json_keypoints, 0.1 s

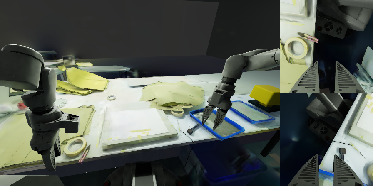R 228 -361 113, -15 18 -97, 78 63 0, 48. L 32 354 116, -5 16 -99, -95 -30 0, 53. Base. Camera -243 23 553, 89 -1 -46, -1 -100 0
{"right": {"points": [246.0, -383.0, 230.0, 202.0, -382.5, 113.4, 254.8, -340.1, 113.2]}, "left": {"points": [38.1, 334.7, 234.3, -2.8, 342.7, 116.0, 66.4, 364.6, 115.9]}, "base": [0.0, 0.0, 0.000]}

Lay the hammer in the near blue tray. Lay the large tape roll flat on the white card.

{"right": {"points": [246.1, -382.9, 230.0, 201.7, -382.9, 113.4, 255.1, -340.0, 113.2]}, "left": {"points": [38.3, 334.7, 234.2, -2.7, 342.8, 116.1, 66.3, 364.7, 115.8]}, "base": [9.4, 2.0, -0.002]}
